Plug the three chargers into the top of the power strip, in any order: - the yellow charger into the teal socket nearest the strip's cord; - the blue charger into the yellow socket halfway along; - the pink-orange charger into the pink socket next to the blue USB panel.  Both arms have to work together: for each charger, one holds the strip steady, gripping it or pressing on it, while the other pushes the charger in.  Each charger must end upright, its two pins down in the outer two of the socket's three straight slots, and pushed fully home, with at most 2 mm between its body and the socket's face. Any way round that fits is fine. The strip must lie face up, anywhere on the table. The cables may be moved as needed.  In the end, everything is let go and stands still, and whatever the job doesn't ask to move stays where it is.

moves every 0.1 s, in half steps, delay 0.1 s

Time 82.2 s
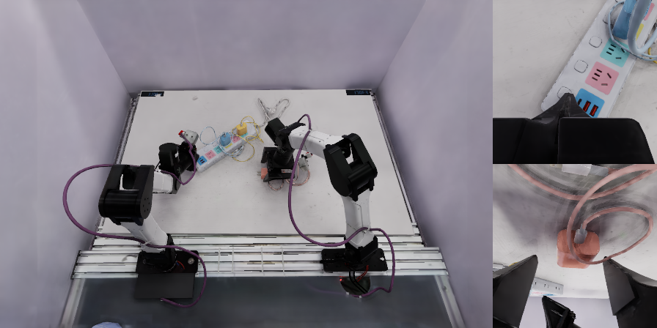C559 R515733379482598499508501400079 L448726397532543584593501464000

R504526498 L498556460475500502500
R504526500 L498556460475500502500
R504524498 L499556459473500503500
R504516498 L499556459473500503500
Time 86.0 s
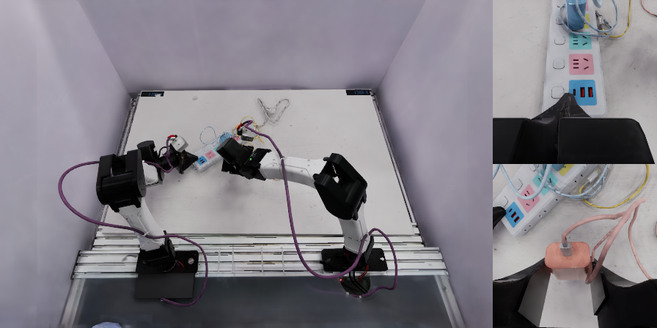C559 R482715380475568569596528506044 L448726394576527559562499421000

R387448582584420483490 L490544487483492505500
R384468583581418480490 L490546487483492505500
R389476585566436486490 L490546487483492505500
R390458594554452498490 L492546486483492505500
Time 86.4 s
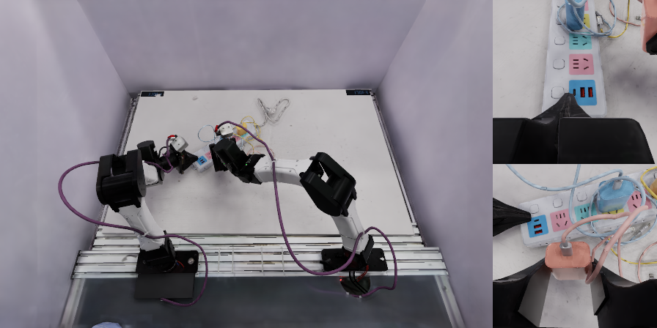C559 R471716387458553574589512543044 L448726394576527559562499421000

R404430585542470512490 L492546486483492505500
R417418569534480518490 L492546486483492505500
R440420543526488519490 L492546486483492505500
R451420532523492518490 L490544487483492505500
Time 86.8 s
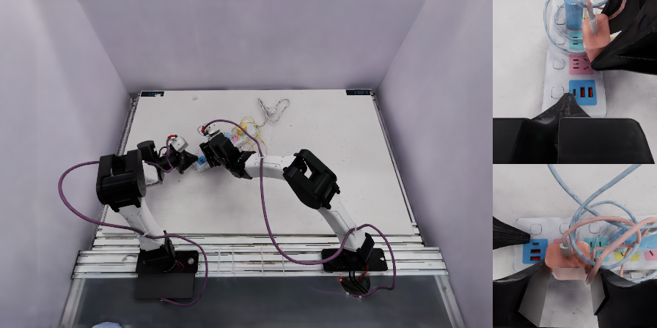C559 R461722398448548571580498560044 L448726394576527559562500421000

R461424526521494519490 L491546484483492505500
R467426523521496517490 L491546484483492505500
R467426523521496517490 L491546484483492505500
R467426523521496517490 L491546484482492504500
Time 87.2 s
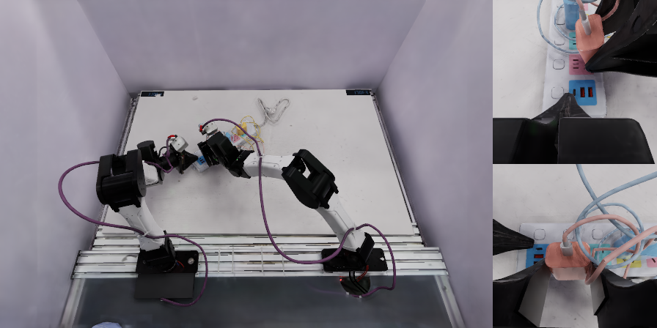C559 R460721398447547571579498561043 L448726394576527559562500421000

R468430523519496518490 L491546484480492504500
R474440520516498517490 L491546484480492504500
R480452515513500514490 L491546484481492506500
R488462512511500510490 L491546484480492504500
